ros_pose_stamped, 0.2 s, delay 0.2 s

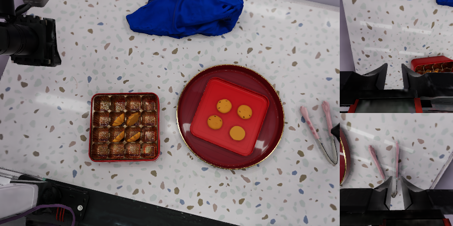R 351 -406 53, 49 17 -85, 32 -95 0, 25. L 337 358 151, 42 4 -90, 13 -99 2, 39. Camera 145 19 735, 21 4 -98, 22 -97 1
right_pose: {position: {x: 0.3510, y: -0.4063, z: 0.0534}, orientation: {x: -0.950, y: -0.158, z: -0.267, w: 0.045}}
right_gripper: {position: 0.0248}
left_pose: {position: {x: 0.3373, y: 0.3577, z: 0.1510}, orientation: {x: -0.974, y: -0.065, z: -0.218, w: 0.004}}
left_gripper: {position: 0.0386}

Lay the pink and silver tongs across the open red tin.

right_gripper: {position: 0.0256}
left_pose: {position: {x: 0.3454, y: 0.3622, z: 0.1680}, orientation: {x: -0.966, y: -0.049, z: -0.255, w: 0.010}}
left_gripper: {position: 0.0396}
